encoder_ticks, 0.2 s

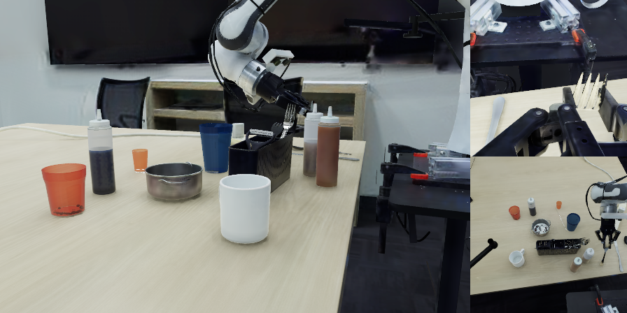R joints 4 42 1 -96 8 78 6, 396 75 139, -88 6 -48, 7 100 0, 27. Camera 144 1145 257, 40 -89 -21, -91 -41 0
2097,2523,2057,953,2138,2930,2113,27

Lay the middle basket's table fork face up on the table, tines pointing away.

2097,2648,2052,1111,2124,2930,2106,0
